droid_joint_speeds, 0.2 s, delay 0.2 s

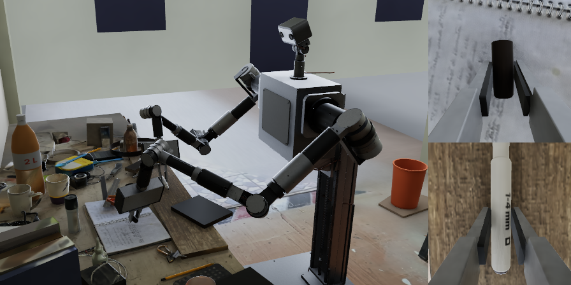R joints 137 -79 -101 -86 45 122 -63, 553 -219 43, 0 35 -94, 100 0 0, 15. L joints -142 -90 136 -70 -48 84 26, 733 93 62, 14 -42 -90, -95 -31 0, 16. Torso joints 550. Base. Camera 934 1501 849, -31 -89 -34, -94 33 0

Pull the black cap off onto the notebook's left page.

[0.00, 0.00, 0.00, 0.00, 0.00, 0.00, 0.00, 1.00, 0.05, 0.00, 0.01, 0.02, 0.02, -0.05, 0.02, 1.00, 0.000, 0.000, 0.000, 0.00]
